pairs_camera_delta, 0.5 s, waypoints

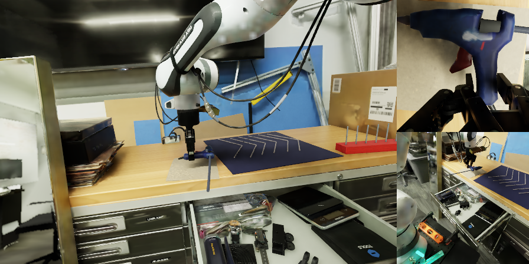R -25 85 691, 7 97 23, 6 22 -97, 31. Camera 298, -7 -97 -23

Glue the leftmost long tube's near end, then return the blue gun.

position x=+2 y=+0 z=-2 rotation rx=+0.0 ry=+0.0 rz=-0.2 grip=-31
